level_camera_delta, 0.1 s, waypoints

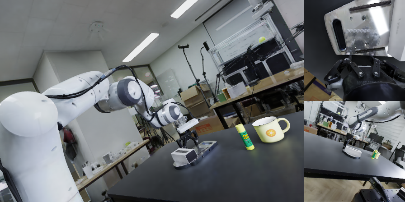R 126 327 1036, 2 100 6, -97 3 -25, 67. Camera 339, 3 -6 100, 90 44 0

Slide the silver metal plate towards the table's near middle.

R530501433493526503504
